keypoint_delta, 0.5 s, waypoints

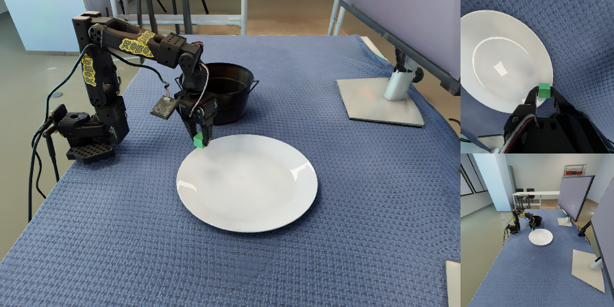R -58 334 460, 1 100 -3, -83 3 56, 18. Camera 388, -1 63 78, 100 2 0

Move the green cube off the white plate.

R459512530488500517513499484
